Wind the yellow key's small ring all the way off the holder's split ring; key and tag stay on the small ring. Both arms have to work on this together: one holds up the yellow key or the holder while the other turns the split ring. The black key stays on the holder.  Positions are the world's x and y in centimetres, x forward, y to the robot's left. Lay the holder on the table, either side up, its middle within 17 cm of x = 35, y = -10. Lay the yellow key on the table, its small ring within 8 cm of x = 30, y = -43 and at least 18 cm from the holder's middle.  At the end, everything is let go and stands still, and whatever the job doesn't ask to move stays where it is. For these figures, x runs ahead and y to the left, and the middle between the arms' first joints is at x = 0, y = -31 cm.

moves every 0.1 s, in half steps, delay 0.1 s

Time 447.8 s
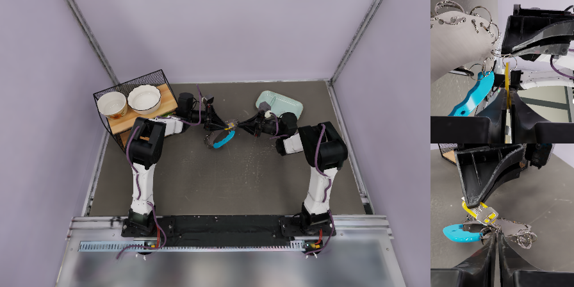C560 R520711391405496531531502595004 L509711388599516500516401502004

L498498504
L495498510
L493498514
L493496516
L491496518
L489494519
L489492517
L489492517
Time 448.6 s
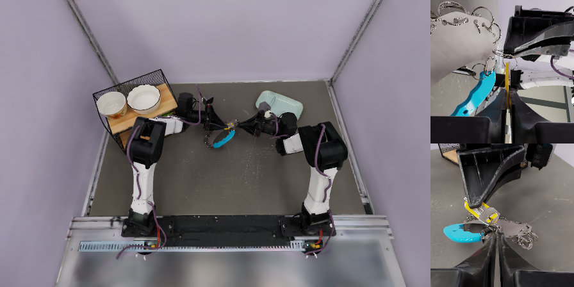C560 R520711391405496531531502595005 L509712389599516499516401503004

L489490515
L491490516
L493488514
L493486514
L495484512506500500497
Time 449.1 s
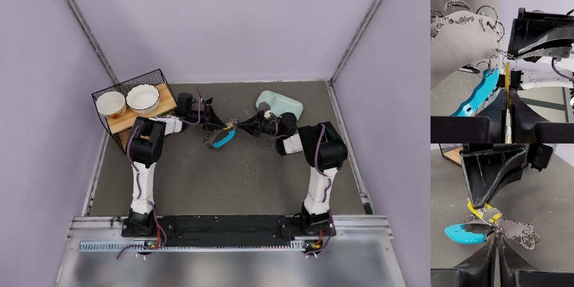C560 R520711391405496531531502595004 L508713390599517500517401505004

L497482510506502498497
L497480510506502498497
L497480510508502498497
L506476502508504496497
R496502496 L521476489508508496497
